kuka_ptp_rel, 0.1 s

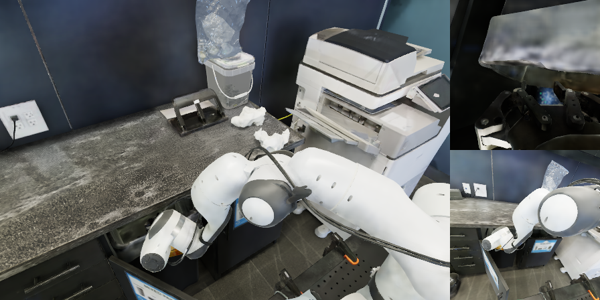R joints 29 77 10 -70 -106 122 129, 703 318 -171, 79 -39 -47, 35 92 -16, 57. Camera -33 499 737, 66 -42 -62, -53 -85 1

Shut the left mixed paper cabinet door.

PTP_REL {A1 -0.03, A2 -1.12, A3 1.16, A4 -1.48, A5 1.79, A6 -0.40, A7 0.35}
GRIP(16.6)
